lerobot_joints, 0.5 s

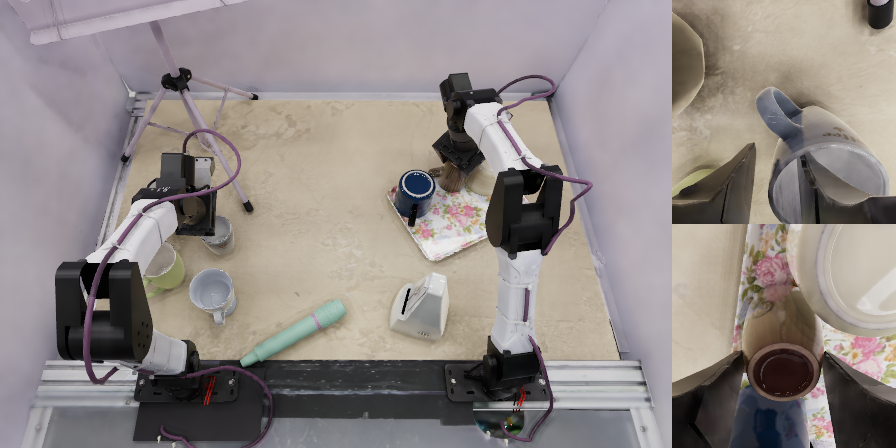R joints 8 130 116 -63 22 56, 476 -270 75, 24 -33 -91, -77 -63 2, 56. L joints 0 85 53 -31 0 0, 314 301 67, 44 0 -90, -2 -100 -1, 27. Camera -152 18 966, 47 -1 -88, 0 -100 0
{"right_j1.pos": 8.3, "right_j2.pos": 129.9, "right_j3.pos": 116.1, "right_j4.pos": -63.3, "right_j5.pos": 21.8, "right_j6.pos": 55.9, "right_grip.pos": 65, "left_j1.pos": -0.3, "left_j2.pos": 84.7, "left_j3.pos": 52.6, "left_j4.pos": -31.5, "left_j5.pos": -0.3, "left_j6.pos": 0.2, "left_grip.pos": 31}

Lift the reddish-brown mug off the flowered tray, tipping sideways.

{"right_j1.pos": 7.8, "right_j2.pos": 132.1, "right_j3.pos": 134.8, "right_j4.pos": -83.4, "right_j5.pos": 16.8, "right_j6.pos": 54.7, "right_grip.pos": 17, "left_j1.pos": 0.3, "left_j2.pos": 82.7, "left_j3.pos": 62.5, "left_j4.pos": -43.7, "left_j5.pos": 1.4, "left_j6.pos": -0.2, "left_grip.pos": 32}
